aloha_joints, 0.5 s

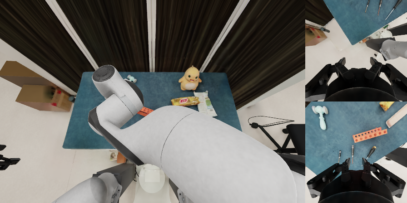R joints 24 8 21 -122 -3 129 36, 394 145 207, -1 0 -100, -56 -83 1, 41. L joints 38 -44 21 -150 14 107 32, 156 542 322, 0 -2 -100, -47 -88 2, 85. Camera 188 -11 830, 39 2 -92, 5 -100 0
[0.659, -0.759, 0.366, -2.623, 0.242, 1.876, 0.556, 1.00, 0.421, 0.143, 0.371, -2.121, -0.056, 2.243, 0.629, 0.48]

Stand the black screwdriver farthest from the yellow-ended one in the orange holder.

[0.657, -0.757, 0.361, -2.619, 0.253, 1.858, 0.534, 1.00, 0.494, 0.394, 0.389, -1.863, -0.179, 2.212, 0.527, 0.48]
